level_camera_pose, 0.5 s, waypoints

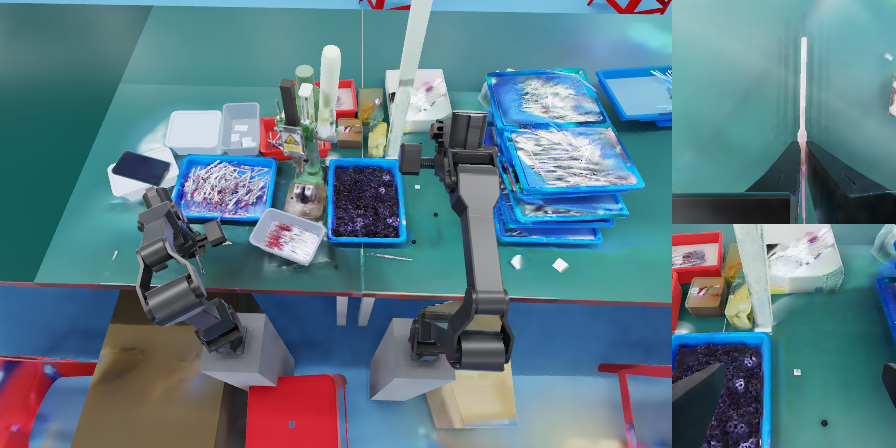R 221 648 523, 3 64 77, 100 0 -3, 86. L -370 906 400, -6 99 13, 89 -1 45, 2. Camera 941, 0 88 47, 100 0 0
R555662381503564577600500497086 L407727350494599513589499545002

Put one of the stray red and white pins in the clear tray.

L450706357498598521557484581000
